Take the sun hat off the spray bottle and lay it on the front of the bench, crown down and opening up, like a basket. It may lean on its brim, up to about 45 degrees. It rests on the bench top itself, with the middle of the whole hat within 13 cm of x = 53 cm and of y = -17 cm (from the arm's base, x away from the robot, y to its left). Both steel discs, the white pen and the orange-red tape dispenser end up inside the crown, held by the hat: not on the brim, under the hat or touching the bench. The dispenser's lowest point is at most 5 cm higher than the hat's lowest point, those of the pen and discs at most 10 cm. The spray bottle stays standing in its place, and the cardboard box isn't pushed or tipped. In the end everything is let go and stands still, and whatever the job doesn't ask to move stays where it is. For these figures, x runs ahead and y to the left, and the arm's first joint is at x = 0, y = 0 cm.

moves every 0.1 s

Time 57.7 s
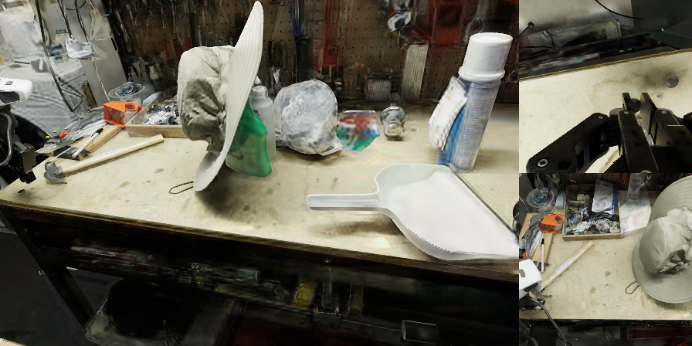C534 R363597402500600500411500545014e353459310

R502516502500493500490
R503515502500495500490
R504512503500495499490
R505508503500496499490
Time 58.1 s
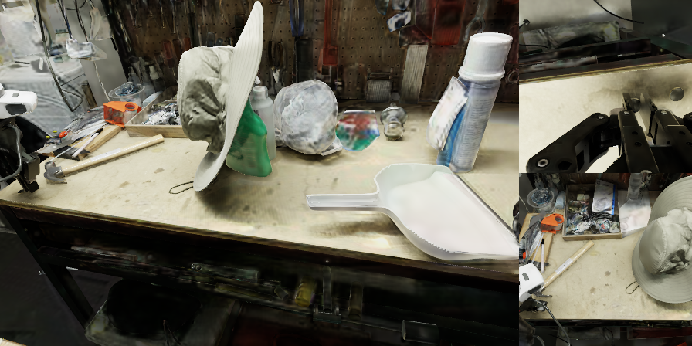C534 R362603402499600500409499540014e355460315

R505506503500496499490
R506504503500497498490
R506503503501497498490
R506503503501496498490
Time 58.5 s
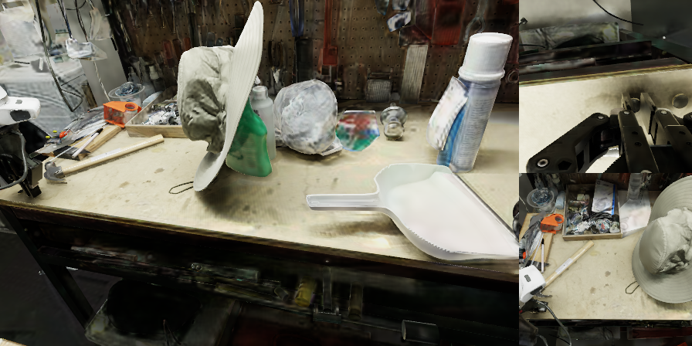C534 R362606402498600499408499539014e356460318

R507501503501497498490
R507499502500497498490
R507499502
R507499501
